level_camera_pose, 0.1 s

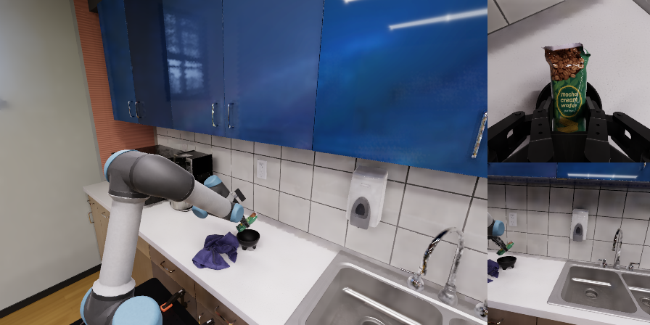R 8 611 1056, 54 82 17, 28 1 -96, 36. Camera 751, 0 27 96, 100 0 0
R502653514554582517528501404036

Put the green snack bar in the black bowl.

R502654514554583516528500404000
